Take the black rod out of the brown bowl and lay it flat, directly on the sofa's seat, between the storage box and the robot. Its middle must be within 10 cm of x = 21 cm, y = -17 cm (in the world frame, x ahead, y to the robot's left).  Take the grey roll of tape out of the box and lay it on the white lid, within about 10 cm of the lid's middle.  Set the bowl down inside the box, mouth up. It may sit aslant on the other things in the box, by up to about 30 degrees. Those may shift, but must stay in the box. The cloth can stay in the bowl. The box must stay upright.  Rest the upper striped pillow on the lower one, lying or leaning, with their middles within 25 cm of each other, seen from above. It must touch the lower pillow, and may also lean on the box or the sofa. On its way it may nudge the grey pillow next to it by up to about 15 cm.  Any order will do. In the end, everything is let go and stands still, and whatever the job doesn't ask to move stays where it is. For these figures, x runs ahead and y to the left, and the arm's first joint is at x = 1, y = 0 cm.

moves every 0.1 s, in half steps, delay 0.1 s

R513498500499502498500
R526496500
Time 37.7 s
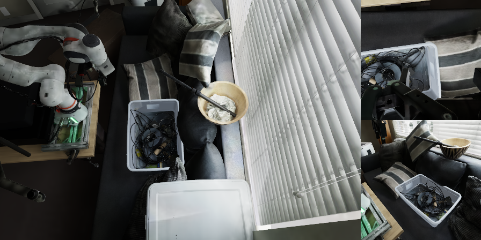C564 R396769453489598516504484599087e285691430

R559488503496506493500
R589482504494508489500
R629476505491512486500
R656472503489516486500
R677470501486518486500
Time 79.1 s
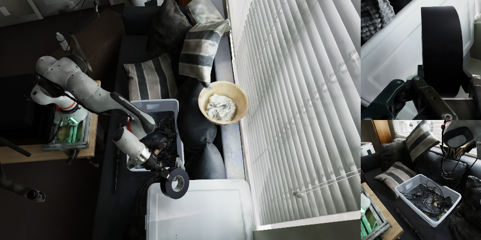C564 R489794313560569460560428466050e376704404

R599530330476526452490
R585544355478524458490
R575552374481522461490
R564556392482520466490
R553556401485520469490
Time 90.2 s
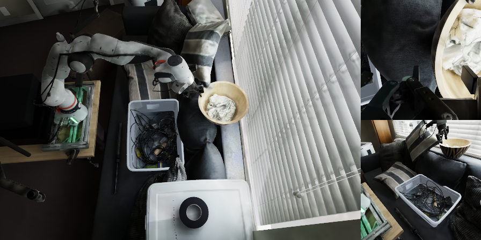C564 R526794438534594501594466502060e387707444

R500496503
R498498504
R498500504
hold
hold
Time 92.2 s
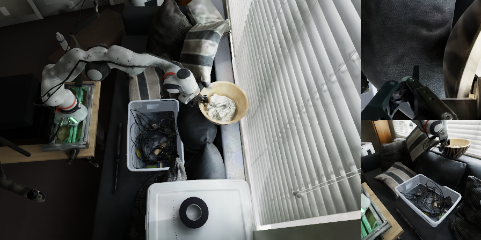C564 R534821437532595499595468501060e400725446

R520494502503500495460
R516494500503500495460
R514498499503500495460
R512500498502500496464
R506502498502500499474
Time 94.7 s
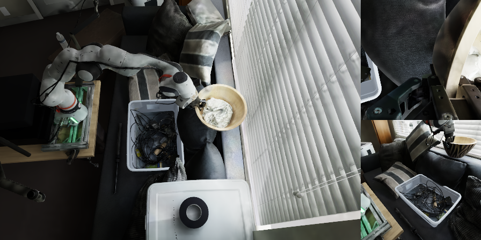C564 R530807424532595502595468500016e395716439

R487442500495498494490
R490442498495498494490
R493438498496498493490
R497436497496500493490
R499444498498500491490
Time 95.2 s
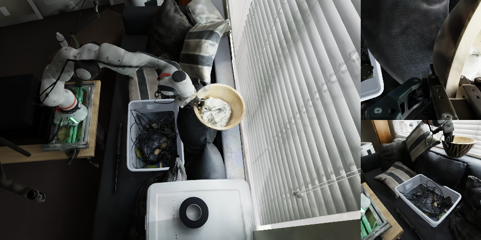C564 R528805424532595501595468501016e393714439

R500462497
R502484499
hold
R504512499
R507512499
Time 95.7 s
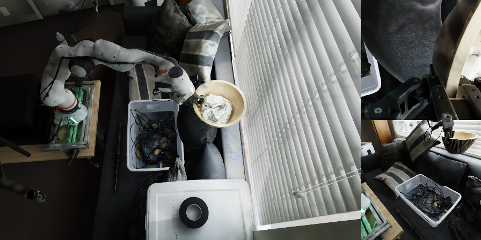C564 R527798423535594501594465501016e390709440

R508506501
R511502501
R513500500
R510500500
R510500500
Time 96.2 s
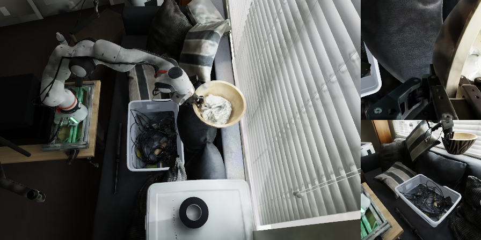C564 R527799424535594500594465501016e390709440

R510500500
R509500498
R506500498
hold
hold
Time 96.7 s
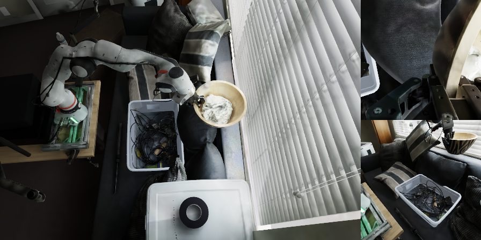C564 R528799424535594500594465501016e391710440

hold
hold
hold
R497500503
R495500504
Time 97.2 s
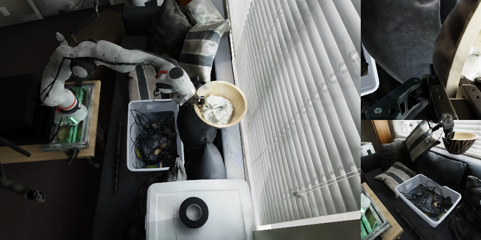C564 R528799423536593500593464501016e391710439

R497500505
R484500500501496502490
R474500493501490502490
R441500479501478502490
R406500468501466502490
R362496456504452502490
R330492448506442501490
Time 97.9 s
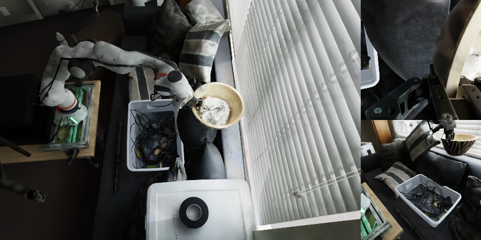C564 R523801418533594502593467512016e388708437

R306490447506436498490
R293490450507432496490
R290504456506432495490
R292516462506430495490
R301544467506432498490
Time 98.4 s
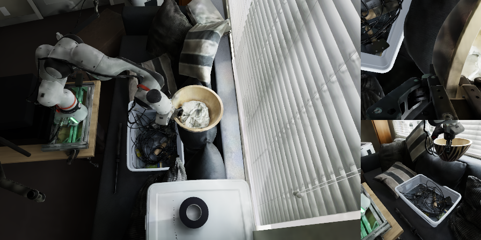C564 R494802402528595515581468548016e374695427

R310564471507434499490
R328588476507438499490
R344606481509442498490
R365622487510448500490
R383634487510452500490
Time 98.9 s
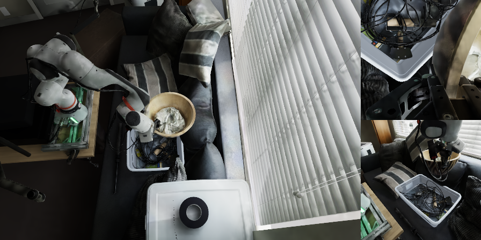C564 R464818390520595525556468577016e367691421

R402644488507458499490
R413650489507462499490
R428650495507468499490
R439646501507474499490
R454636510510482500490
